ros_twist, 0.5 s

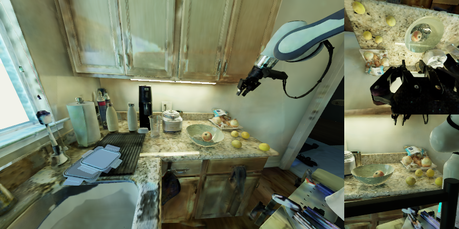R 491 11 418, 41 -2 -91, 20 98 6, 43. Camera 93 692 473, 86 -40 -33, -41 -91 5

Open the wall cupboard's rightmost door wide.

twist: {linear: {x: 0.115, y: -0.030, z: 0.198}, angular: {x: -0.22, y: -0.61, z: -0.13}}
gripper: {position: 0.044}
